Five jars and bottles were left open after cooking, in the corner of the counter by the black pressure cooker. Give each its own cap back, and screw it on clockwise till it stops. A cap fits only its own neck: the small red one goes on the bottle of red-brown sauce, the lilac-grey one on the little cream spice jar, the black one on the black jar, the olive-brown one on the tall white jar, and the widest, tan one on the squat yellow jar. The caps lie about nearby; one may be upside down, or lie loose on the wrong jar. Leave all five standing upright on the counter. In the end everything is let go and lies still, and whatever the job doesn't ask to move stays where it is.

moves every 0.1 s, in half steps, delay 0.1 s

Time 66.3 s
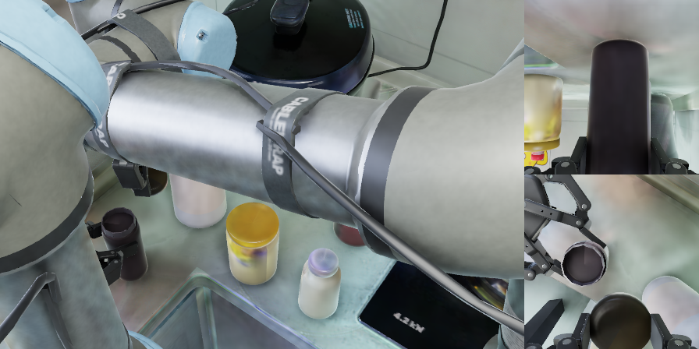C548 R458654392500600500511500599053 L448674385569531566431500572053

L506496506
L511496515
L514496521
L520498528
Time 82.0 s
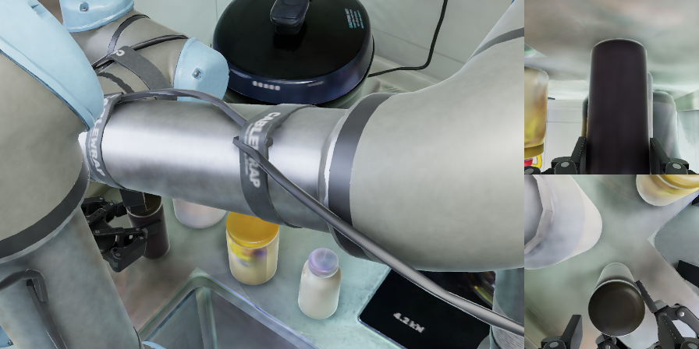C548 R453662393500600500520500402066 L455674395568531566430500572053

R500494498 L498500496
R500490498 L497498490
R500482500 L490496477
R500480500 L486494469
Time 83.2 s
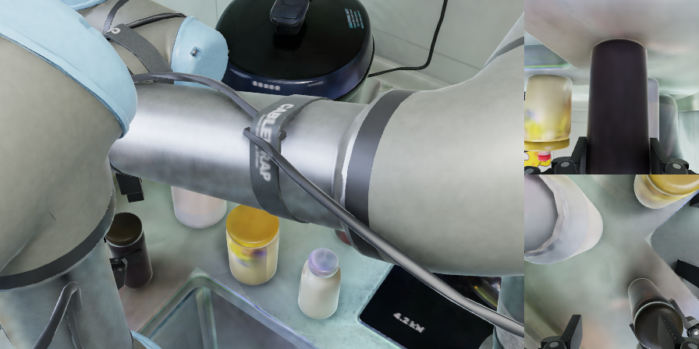C548 R453655393500600500520500402066 L450674381568531566431500572053

hold
hold
hold
L500500500500500500516
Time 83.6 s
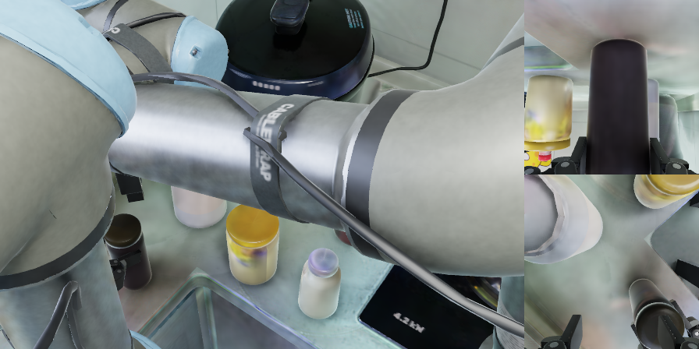C548 R453655393500600500520500402066 L449674381568531566431500572053

L498500500500500500516
L498500500500500500516
L498500500500500500511
hold
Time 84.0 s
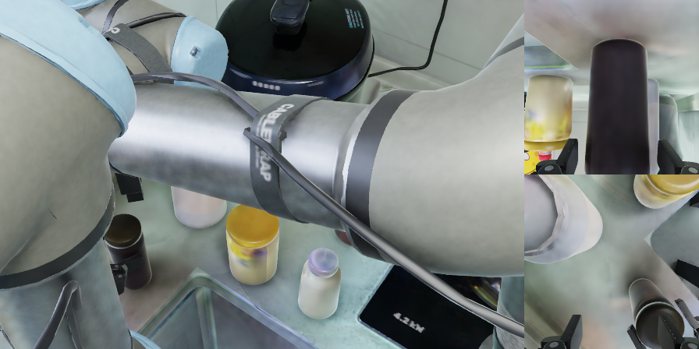C548 R453655393500600500520500402066 L449674381568531566431500572069

hold
R508494505496486506516 L481492483
R516488507489472511516 L463484465
R533476519484444527515 L437472433500516520500
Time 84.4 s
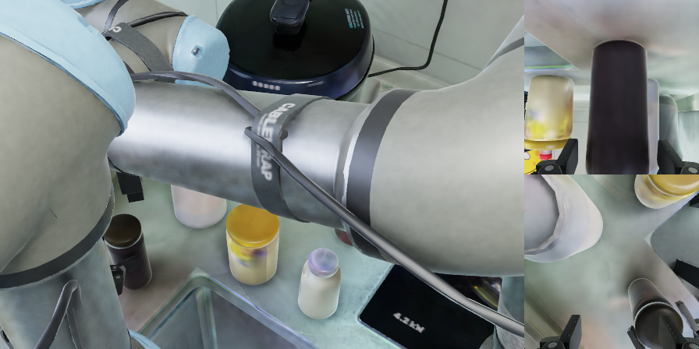C548 R454655393498600499525499403073 L448673379568531566431500572069

R541470521481426539500 L428468416499532542500
R554462530492402548500 L427488408480554555514
R556460528504392548500 L436510413460562553514
R560462531525386540500 L444534424439556558513
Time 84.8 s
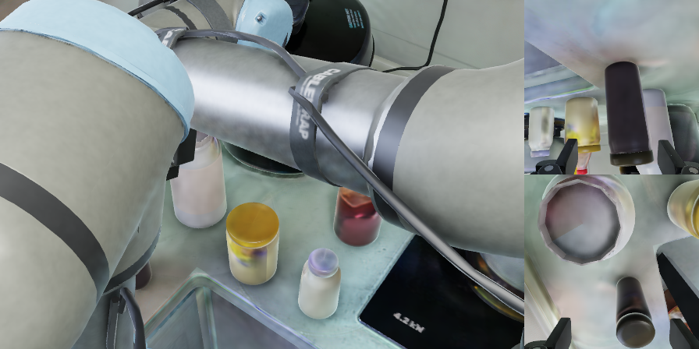C548 R461649397479597485568503427082 L435670365571552547450491586075

R556464528536386533500 L447538430437548565500
R550468530547384522500 L451540438440534572500
R546474530549384514500 L452536442446526574500
R538480531552384506500 L454534446458516575500
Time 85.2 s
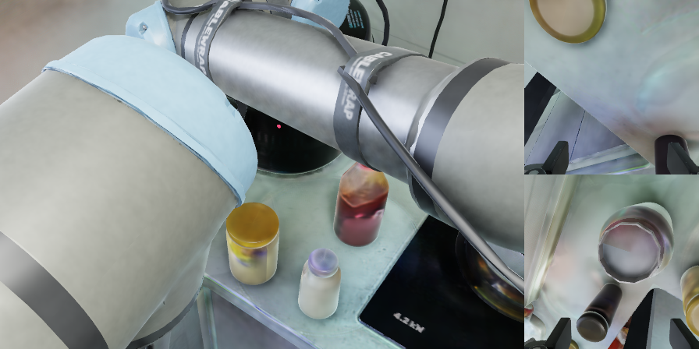C548 R471642402471595487596528494082 L425677352549587501476512596082

R534484531550384502500 L458532449464514574500
R526490532545384491500 L457528453473512570500
R524490534543382485500 L459524455479510569500
R518494533530386476500 L463518459497496560500
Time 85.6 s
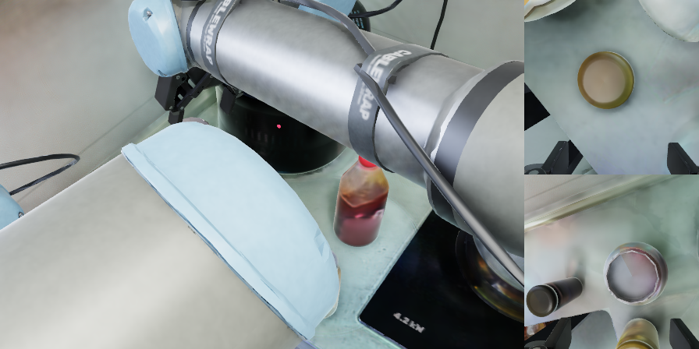C548 R476639408477597498572518567082 L417682343504597478476522594082

R516502531518392469500 L467512461514484553500
R506502525508418469500 L474506470525478538500
R505506518504438472500 L482504477524478528500
R501506510499470484500 L491502489515486513500
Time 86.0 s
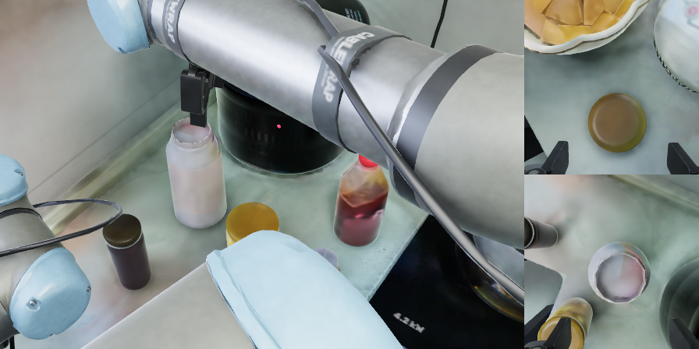C548 R479638413497600501516500599082 L411684336474595485462504592082

R502506504498488494500 L498502496506494504500
R502504500
R502504500
hold
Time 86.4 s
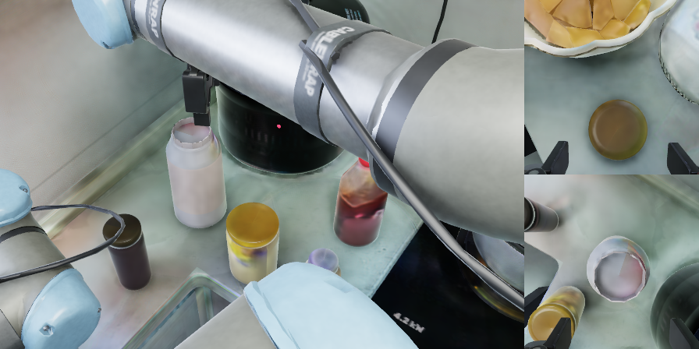C548 R479639413500600500511500599082 L411685336472595487459501591082

hold
L496516498
L490532495
L488548493
L488550493
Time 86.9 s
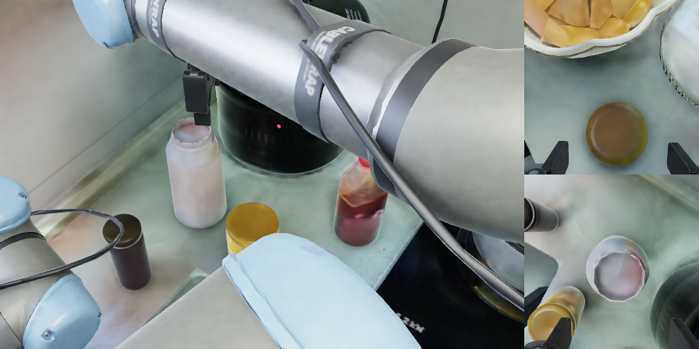C548 R479639414500600500511500599082 L409689335472595487459500591082

L490542493
L492532493
L496520496
L498514498
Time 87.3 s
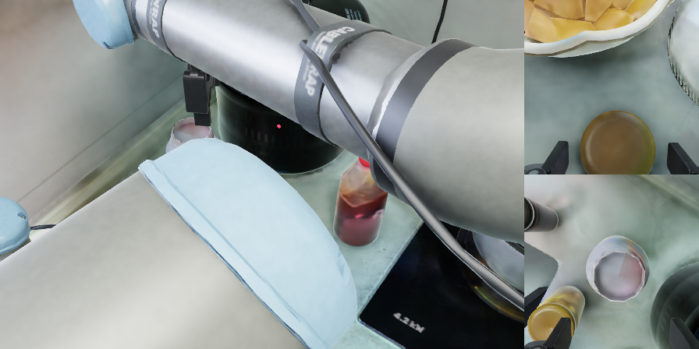C548 R479639414500600500511500599082 L407695335472595487459500591082

L500506498500500500460
L500504498500500500460
L502502498500500500460
L500502498500500500460
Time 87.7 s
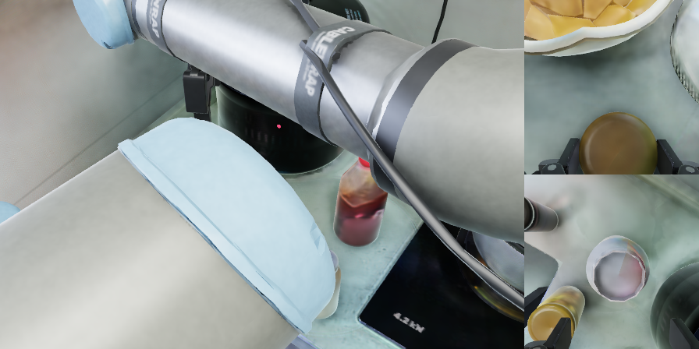C548 R479639414500600500511500599082 L407696334472595487459500591065

L502502498500500500460
L502502498500500500460
R511494493508506503496 L502478498500500500460
R521490484514514505500 L502454498
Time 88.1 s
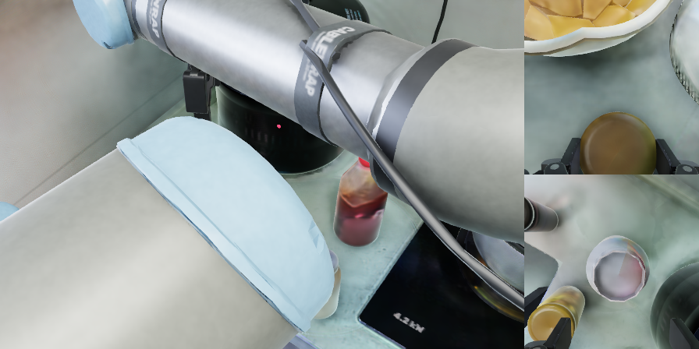C548 R479639413500600500511500599082 L407696334472595487459500591064

R545478465525530512500 L516414523494522498490
R558470452533542519500 L533394547488544493490
R568468445531550518500 L555388574491568491490
R564472449523552516500 L564400583497574488490
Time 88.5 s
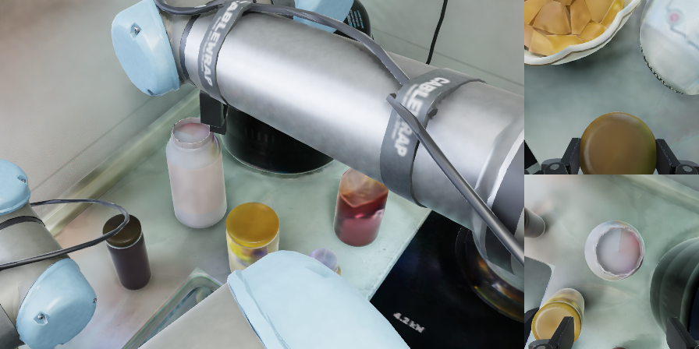C548 R488636407494598517531486594078 L411681339472595488476505597063

R562476455511550511500 L575414594505578488490
R559478456509550511500 L579416598507578488490
R559480458507548511500 L585422599509580491490
R559482456507550511500 L585424601509580491490
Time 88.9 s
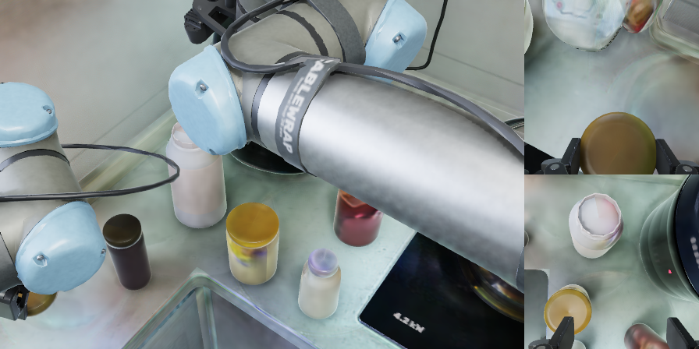C548 R500631398494596528563482575078 L426663359478597505531502595063

R559482458507550513500 L589434601509582493490
R559482456505550512500 L592440603508584495490
R559482456507550513500 L596448604506586498490
R561482456507550513500 L596450606506586500490
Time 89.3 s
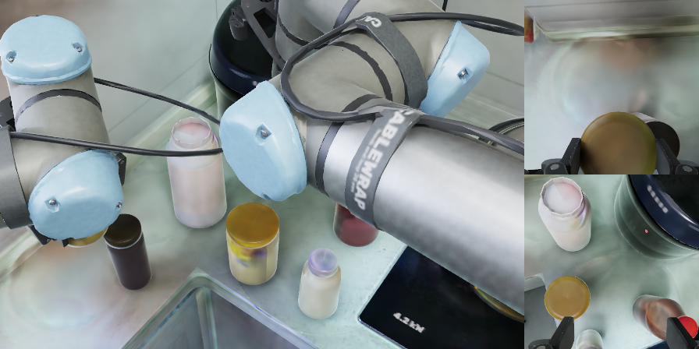C548 R510629391496594533583485554078 L441652375487598517570497571063

R561482456509550515500 L596452606506586502490
R561482458507550517500 L598454606508584503490
R557482460507546517500 L593460599510578507490
R553484462507544517500 L589464593510572507490
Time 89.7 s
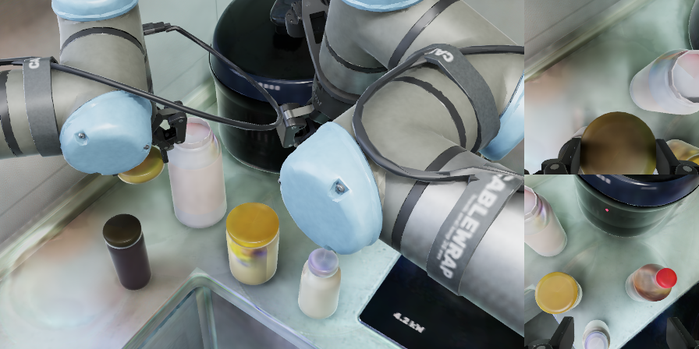C548 R521625383498592538597492525078 L458644394497597526597496525063

R542488471507534513500 L567472571508556507490
R532492478505526510500 L552478556506542504490
R517496489504512506500 L524492526504520504490
R508498495 L513496511502508502490
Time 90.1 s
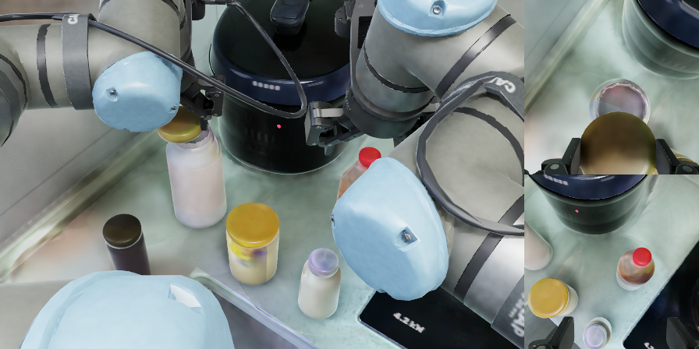C548 R528623378499591542600499504078 L470639407503595530600499492063

hold
hold
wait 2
L501516516
L501532534
